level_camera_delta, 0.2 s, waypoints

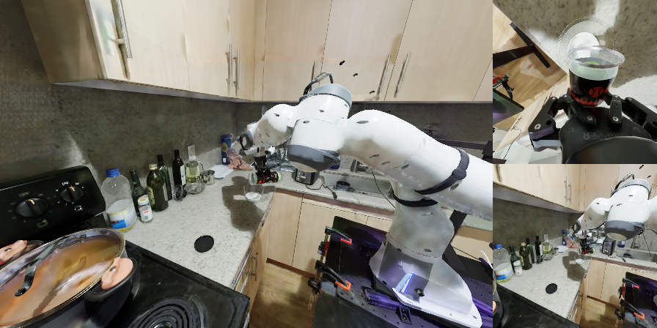R 116 405 885, 22 97 11, -44 0 90, 74. Camera 523, 1 33 94, 100 -2 0

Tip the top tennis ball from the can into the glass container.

R500500498499500500460
